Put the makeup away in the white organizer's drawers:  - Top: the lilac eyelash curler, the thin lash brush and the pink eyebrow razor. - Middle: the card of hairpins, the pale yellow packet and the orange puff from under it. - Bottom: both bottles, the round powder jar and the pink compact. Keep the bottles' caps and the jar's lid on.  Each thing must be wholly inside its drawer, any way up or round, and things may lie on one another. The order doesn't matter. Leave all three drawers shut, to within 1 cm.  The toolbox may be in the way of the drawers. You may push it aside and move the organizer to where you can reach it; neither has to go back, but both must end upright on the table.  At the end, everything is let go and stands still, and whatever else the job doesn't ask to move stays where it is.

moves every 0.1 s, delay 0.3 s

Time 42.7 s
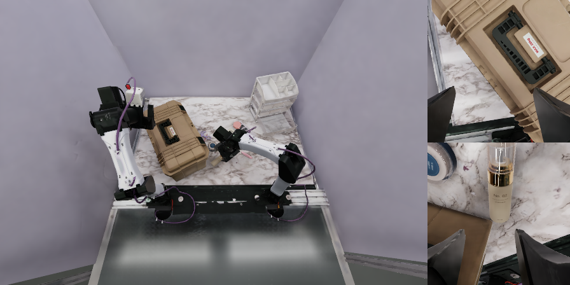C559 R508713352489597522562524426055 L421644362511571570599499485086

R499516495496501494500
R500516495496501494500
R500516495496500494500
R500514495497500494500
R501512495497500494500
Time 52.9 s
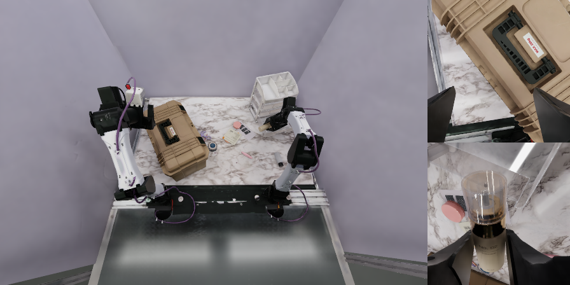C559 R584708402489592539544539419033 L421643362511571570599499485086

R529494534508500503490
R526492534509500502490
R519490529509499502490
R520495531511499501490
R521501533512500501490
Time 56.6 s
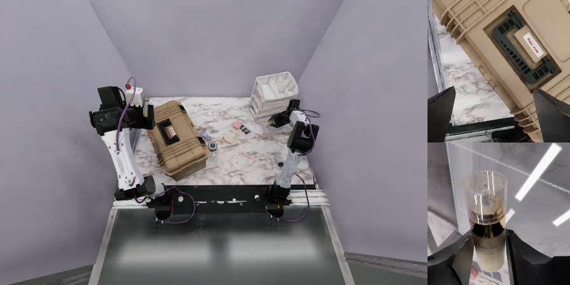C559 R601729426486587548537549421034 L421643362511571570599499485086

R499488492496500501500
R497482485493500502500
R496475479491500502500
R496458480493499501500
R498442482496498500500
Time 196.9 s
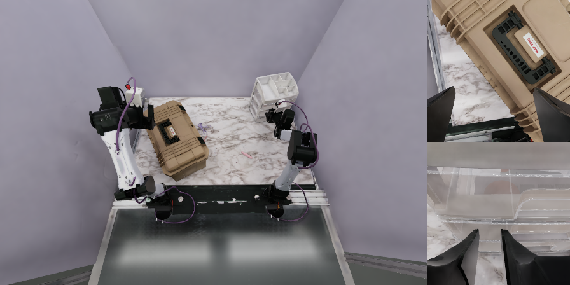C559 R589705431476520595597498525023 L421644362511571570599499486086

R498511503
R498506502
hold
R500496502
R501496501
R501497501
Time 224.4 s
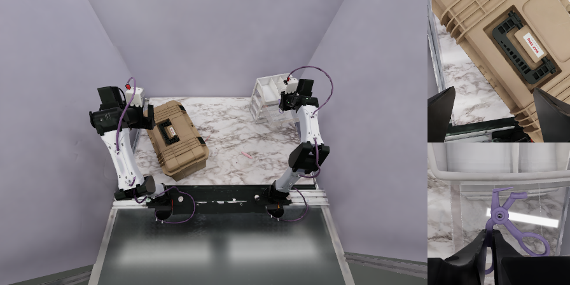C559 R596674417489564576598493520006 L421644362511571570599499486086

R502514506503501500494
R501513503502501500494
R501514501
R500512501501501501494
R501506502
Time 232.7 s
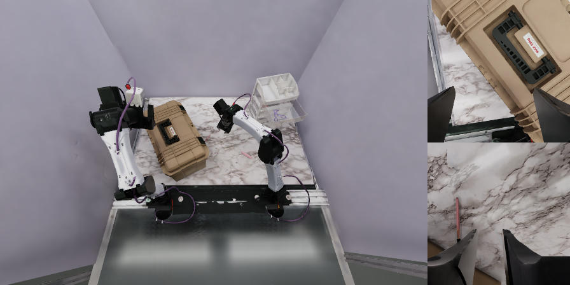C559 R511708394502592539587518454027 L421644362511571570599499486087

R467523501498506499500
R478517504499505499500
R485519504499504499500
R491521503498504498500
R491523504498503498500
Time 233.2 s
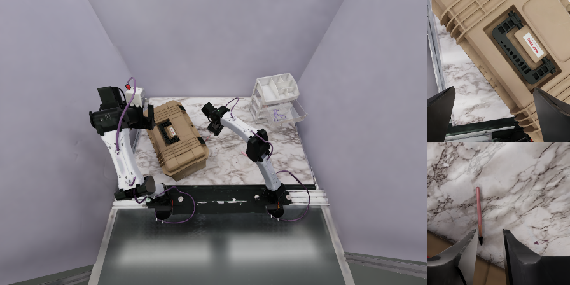C559 R496715394501593536584519449027 L421644362511571570599499486087

R493522503498502497500
R497522501497501496500
R499520500498501496500
R501519499498501496500
R502520499498501495500
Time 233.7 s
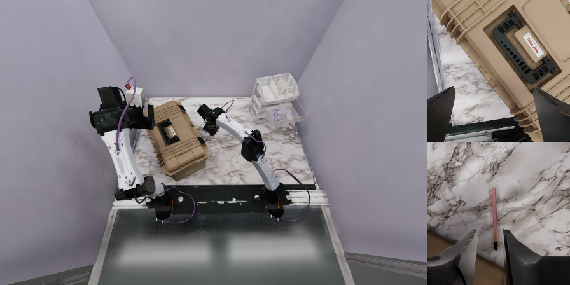C559 R491720396501593536582520446027 L421644362511571570599499486087

R502521499497501495500
R501523500497500495500
R502522499497500495500
R504517498498500495500
R504512498498500496500
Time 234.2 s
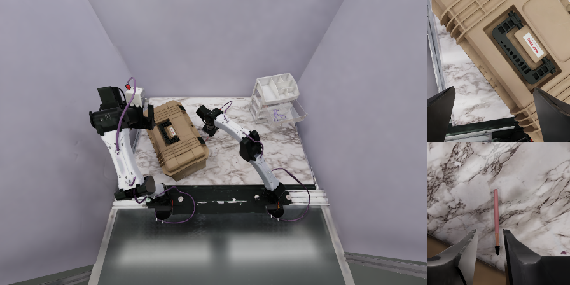C559 R490722396501594535582519446027 L421644362511571570599499486087

R504511498499500496500
R504511498499500496500
R505510498499500496500
R505510498499500496500
R505510499499501496500
R505510499499501496500
R505509499499501496500
R504504500
R503498501
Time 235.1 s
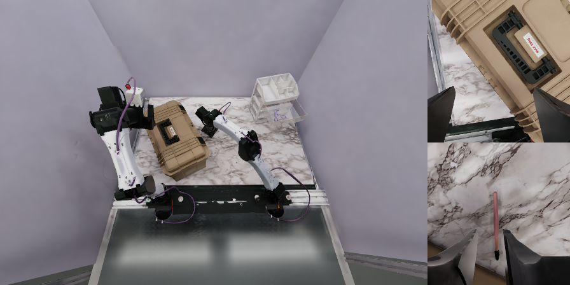C559 R490726396503594533583517446027 L421644362511571570599499486087

R501494502
R499494503
R499494502
R499496502
hold
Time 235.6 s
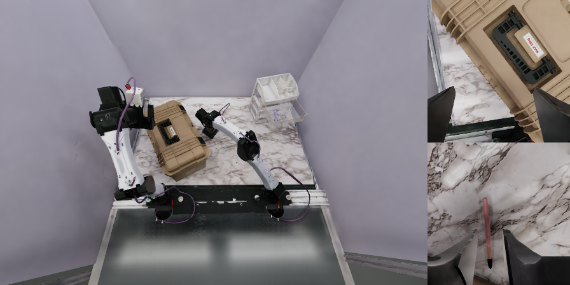C559 R491728395506595532583513446027 L421644362511571570599499486087

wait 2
R496501504502499502500
R491502509504499504500
R491511510503499504500
R493519509502499503500
R498527504
R500532499498499499500
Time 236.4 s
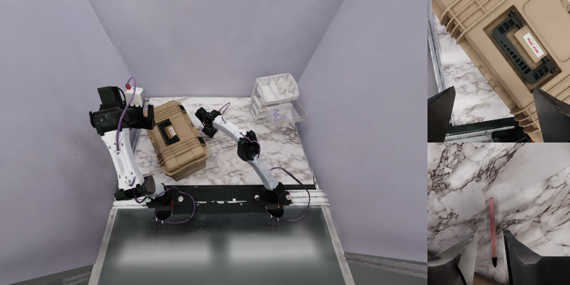C559 R489727397503594535582517446027 L421644362511571570599499486087

R501528496497499498500
R500519496498499499500
R500515497498499499472
R500515498498499499472
R501515498498499499483
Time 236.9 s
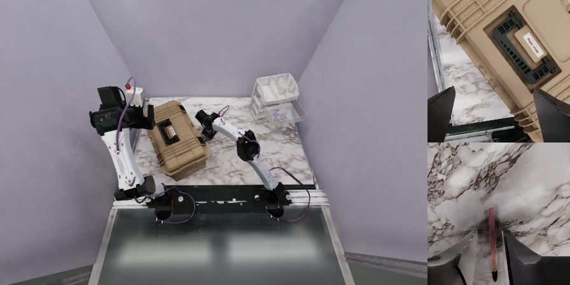C559 R490733397504594534582516446027 L421644362511571570599499486087

R501514498498499499495
R501514498498499499495
R501514498498499499495
R505507494497499498495
R510499490495499496495
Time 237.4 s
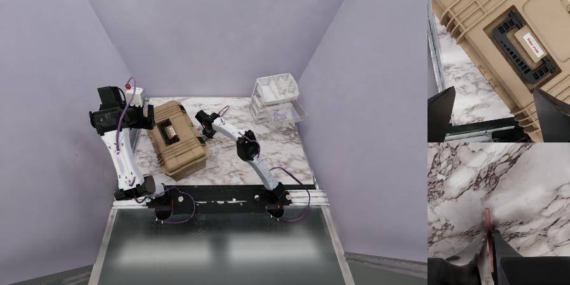C559 R490733397504594534582516446005 L421644362511571570599499486087

R517490481492500493495
R524480472489501490495
R509463481496500496495
R491449494504499504495
R487458499505499506495
R491469499504499505495
R499482498
R502488497
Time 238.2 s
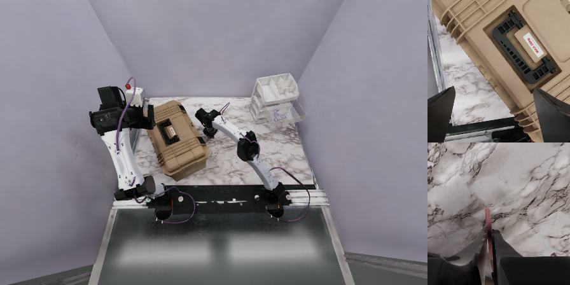C559 R491725393508595531583511445005 L421644362511571570599499486087

R502488498
R502488499
R502488499
R501488499
R500489500
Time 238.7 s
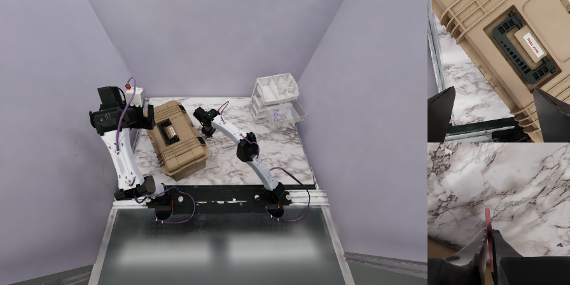C559 R489722392506594532584513447005 L421644362511571570599499486087

R500492500
hold
R501504500
R501507499
R500506500
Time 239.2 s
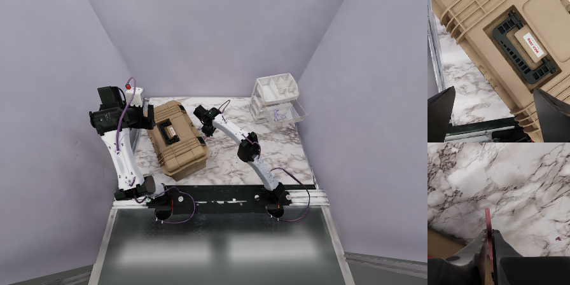C559 R489718392504594534583516447005 L421644362511571570599499486087

R500506500
R500504500
R499504500
R499504500
R500504500
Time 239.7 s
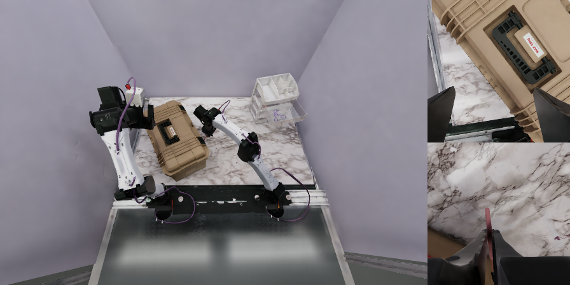C559 R490718392504594533583515447005 L421644362511571570599499486087

R499503500
R500504501
R500503501
R500503501
R500503501
R500503501
R505500508503492498495
R511496514506485497495
R519493517507478495495
R524484518509473495495
R529467519511472496495
R532459519512471497495
R527461516511475498495
R530468514509476496495
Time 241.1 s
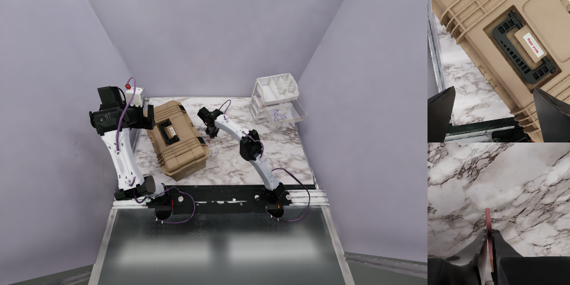C559 R499725394507594532593506463005 L421644362511571570599499486087

R533475511507476494495
R531480507506477494495
R534476506505477494495
R535470506506476495495
R531468506506478495495
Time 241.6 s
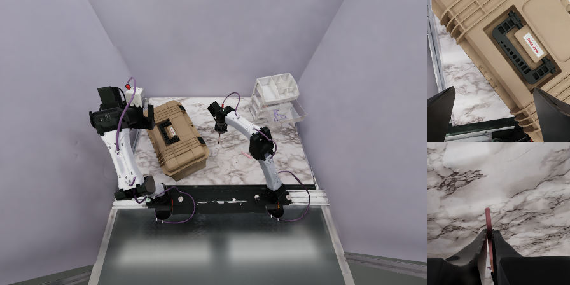C559 R513720398505593537599500486005 L421644362511571570599499486087

R533465504506477495495
R533464503505476495495
R532467499504477495495
R537459498503475494495
R542452495503472493495
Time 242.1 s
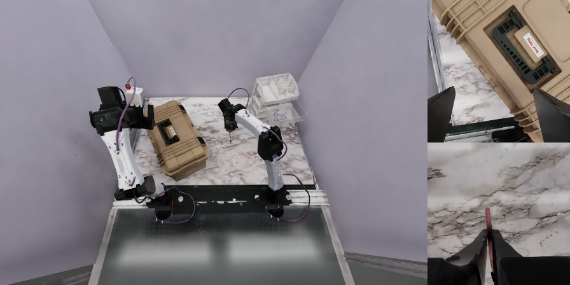C559 R526715399504593537600493506005 L421644362511571570599499486087

R546444494503469492495
R548437492503468492495
R546434494505467492495
R543431497506466493495
R541433501508465494495
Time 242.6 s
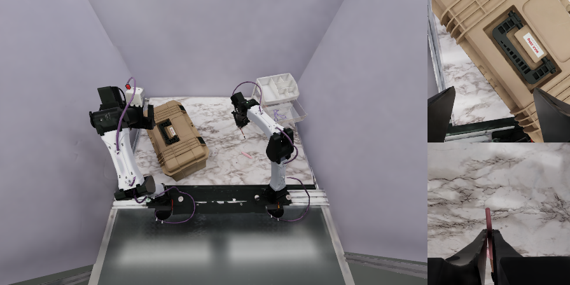C559 R544701400501593538593485533005 L421644362511571570599499486087

R540435504509465494495
R539443508510465493495
R538449511511465493495
R536461514511465492495
R534471517510466492495
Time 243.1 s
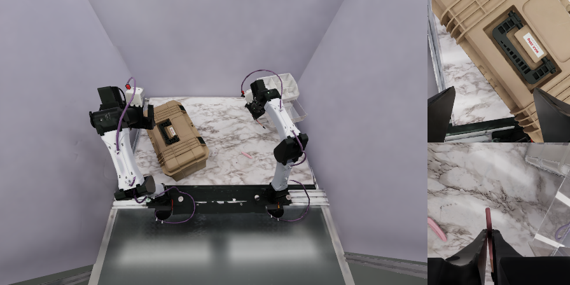C559 R562681403495590543577476560005 L421644362511571570599499486087

R521482514507472493495
R520490515505472493495
R522497516504471493495
R528497523506473493495
R532493528509477493495
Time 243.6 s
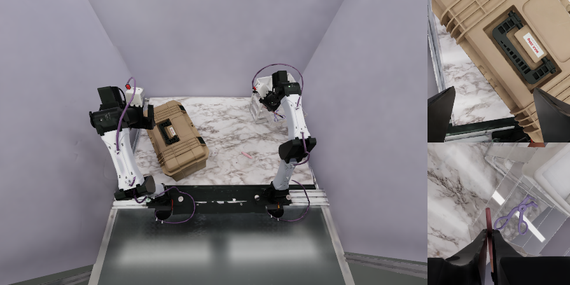C559 R577671409489587548554465577005 L421644362511571570599499486087

R525489529511480494495
R519487533514485495495
R517487537516490496495
R516487538518493497495
R509501531515495498495
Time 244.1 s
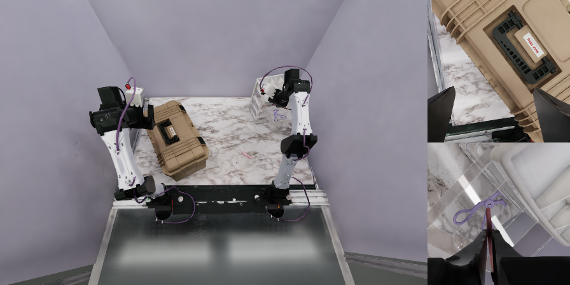C559 R590673416486586548536459584005 L421644362511571570599499486087

R502517520510495499495
R495520511506495500495
R493509506507495501495
R493495506510496501495
R493493502509496501495
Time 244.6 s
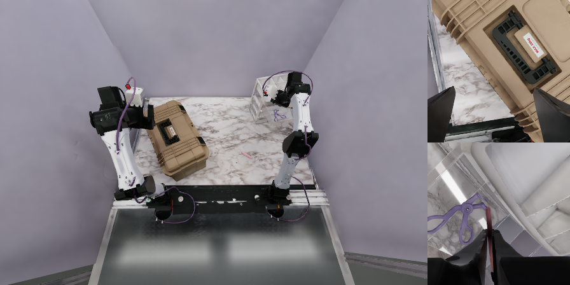C559 R596682423487585550533456584005 L421644362511571570599499486087

R493494500507496501495
R493493501507496501495
R494491502507496501495
R493489502506496501495
R492487503507496501495
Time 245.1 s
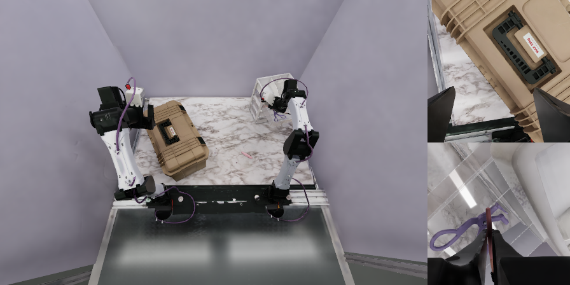C559 R595692421486587547532459585005 L421644362511571570599499486087

R492487502506496501495
R491490501506496501495
R490490500505496501495
R490490500505496501495
R490487502506496501495
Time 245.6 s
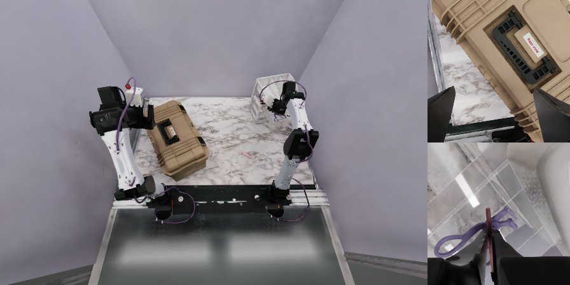C559 R595695420486588546533460586005 L421644362511571570599499486087

R490487502506496501495
R491487502506496501495
R490487502505496501495
R490487502505496501495
R490486502505496501495
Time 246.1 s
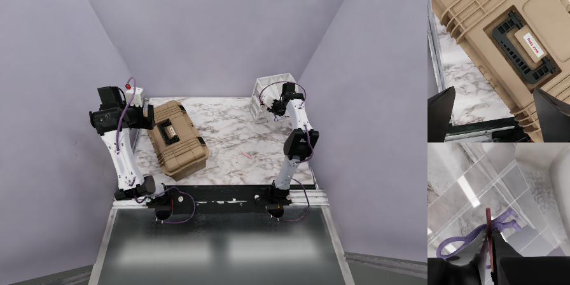C559 R595695420486588546532460586005 L421644362511571570599499486087

R492487501505496501495
R494488502505497501495
R495491502504497500495
R498496503
R500502502
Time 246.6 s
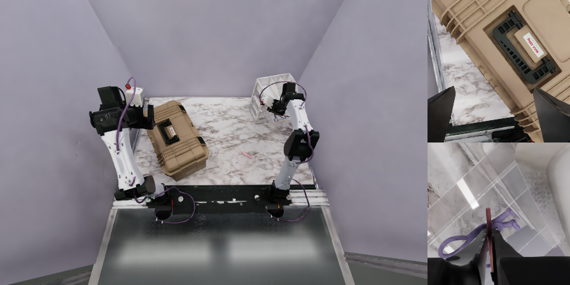C559 R594694419484587547532459586005 L421644362511571570599499486087

R501504501
R501504500
R501504500
R501504500
R501504500
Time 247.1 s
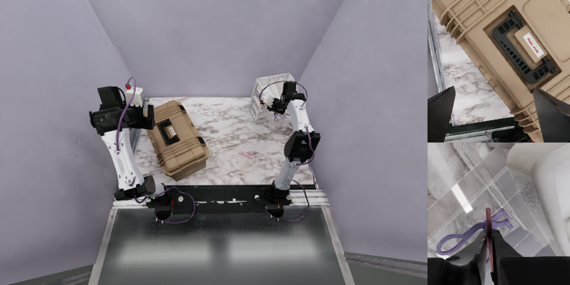C559 R593691420483585550530456585005 L421644362511571570599499486087

R501504500
R501504500
R501504500
R501504500
R501504500
R500504500
R500504500
R500503500
R501503500
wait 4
R501499500500501500514
R501499500500501500511
R501499500500500500509
hold
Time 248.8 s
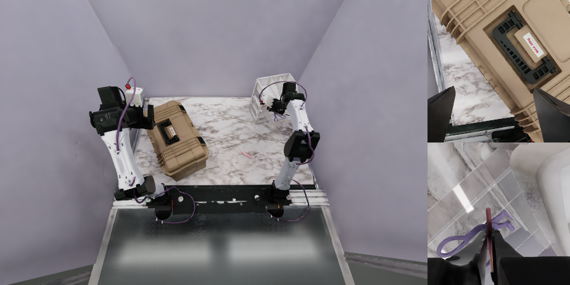C559 R593692420483585549530457585006 L421644362511571570599499486087

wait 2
R499495495498500500500
R499491490495500500500
R498486479490500501500
R497482470486500502500
R496468474490502502500
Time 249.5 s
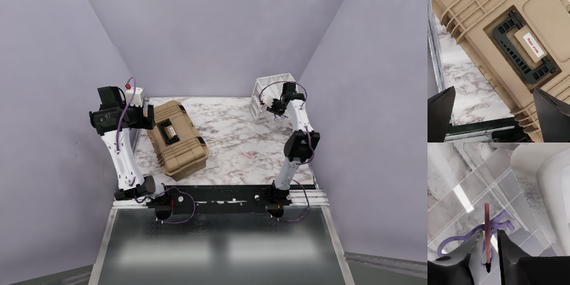C559 R593692419483586548530458586015 L421644362511571570599499486087

R495459479493503503500
R492451499503506505500
R490449513511508507500
R477468502508507509504
R466484488503506512500
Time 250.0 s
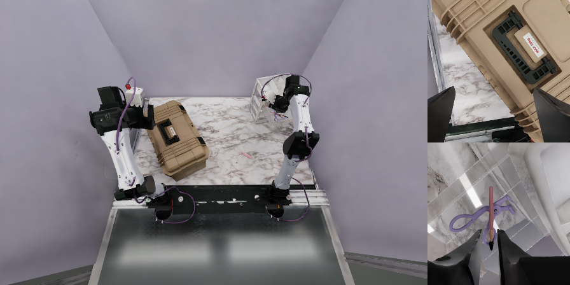C559 R593681416483588544530462587015 L421644362511571570599499486087

R459493478500504513500
R456488472502503514500
R458481472506503515500
R460482473507503515500
R464490474506503516511
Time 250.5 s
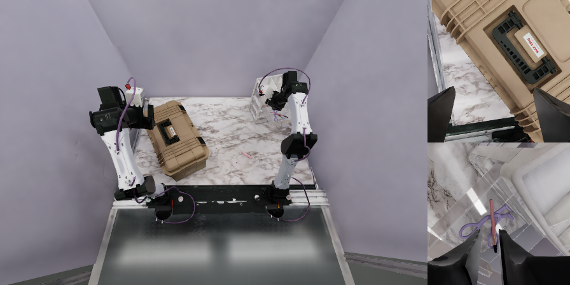C559 R583677414478586545538465585019 L421644362511571570599499486087

R467499475505503516511
R470504476503503516508
R474508476503503515508
R477509477504504515508
R479513475503504515506
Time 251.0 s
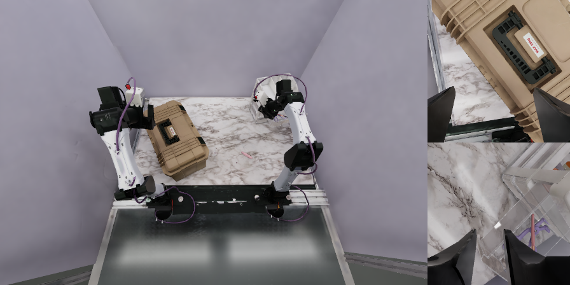C559 R571681401468583545545472585030 L421644362511571570599499486087

R480515476503504515505
R478515479504504515505
R478516481504504515500
R476517482504504515500
R475517484504504515500
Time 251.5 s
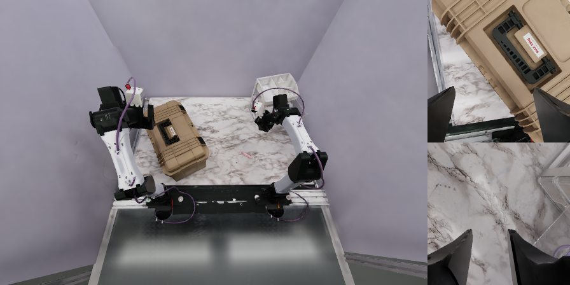C559 R566692389460581543552481583041 L421644362511571570599499486087

R475518485504504514500
R473519487506502513500
R473519489507501513500
R474517491508501512500
R478518493506501511500
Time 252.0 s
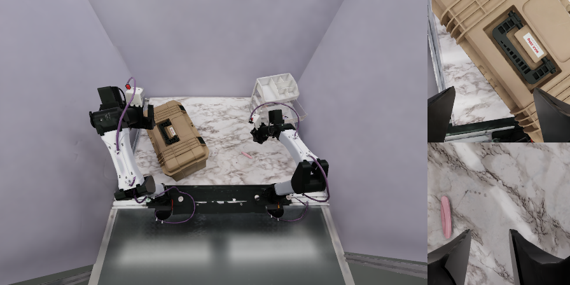C559 R560705379454578543557489581042 L421644362511571570599499486087

R482517494504500509500
R487511498503500507500
R490508495501500506500
R492507494500500505500
R493510490498499504500
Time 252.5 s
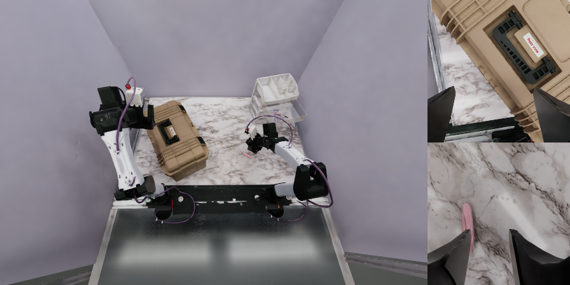C559 R554719372449574543558493581042 L421644362511571570599499486087

R494510489497499503500
R494507491497499503500
R494505492498499503500
R495505493498499503500
R495506492497499503500
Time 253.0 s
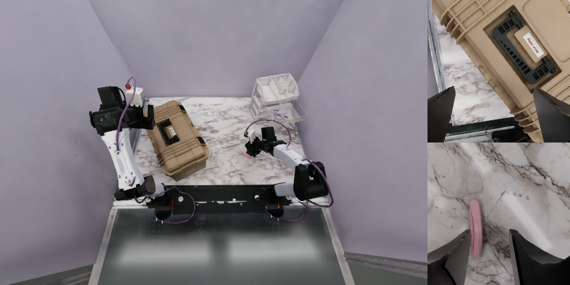C559 R553723369448575541558495581042 L421644362511571570599499486087

R495506493497499503500
R495506492497499503500
R495505493498499503500
R494502495499499503500
R494500497500500504500
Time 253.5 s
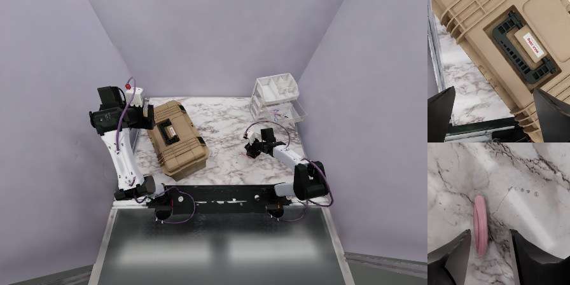C559 R553726366449577538557498582042 L421644362511571570599499486087

R494498499500500504500
R495499499500500504500
R495498499500500503500
R496498499500500503500
R497498499
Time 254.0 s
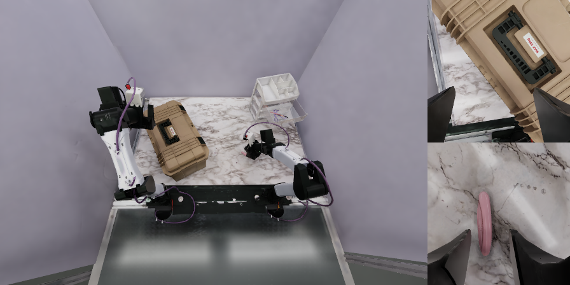C559 R553727365448577537557499582042 L421644362511571570599499486087

R498498499
R499498500
hold
hold
hold
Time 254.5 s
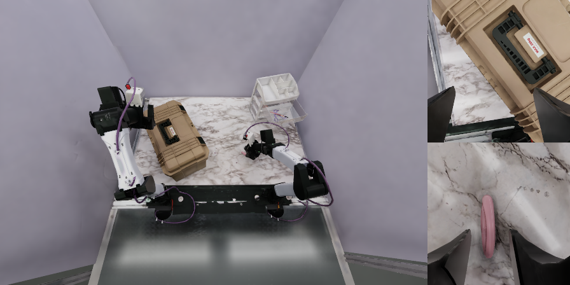C559 R552727365446576537557501582042 L421644362511571570599499486087

R500498507504501500500
R499498513506502500500
R498507510506501500500
R497515505504499499500
R500524498500499498500
R503528495497500497500
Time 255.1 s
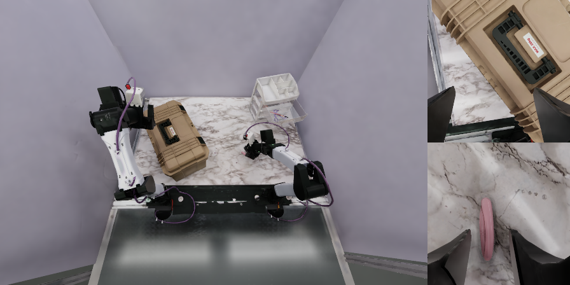C559 R551726367445574540558498582042 L421644362511571570599499486087

R506524495497501497500
R507519495497501497500
R507514496497501497465
R506514494496501497465
R507514494496501496475
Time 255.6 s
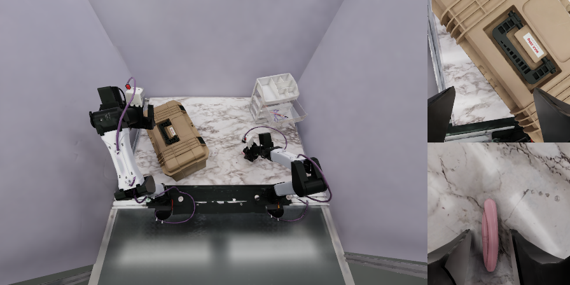C559 R550732365445573539557499582042 L421644362511571570599499486087

R508514494496501495491
R508514494496501495491
R508514494496501495491
R508508488492501495490
R509503483488502494490
